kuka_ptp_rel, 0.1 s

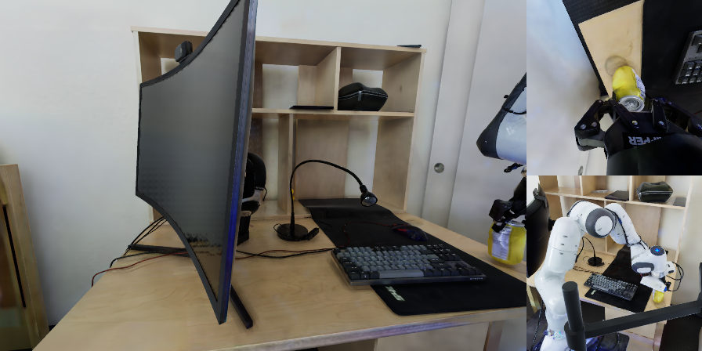R joints -34 21 -4 -129 38 166 -57, 474 -386 106, 33 -10 -94, 29 96 0, 62. Camera 21 417 362, 97 -16 -17, -16 -99 1

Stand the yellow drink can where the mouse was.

PTP_REL {A1 -0.21, A2 0.10, A3 0.21, A4 -0.01, A5 0.18, A6 0.11, A7 -0.25}
GRIP(61.2)
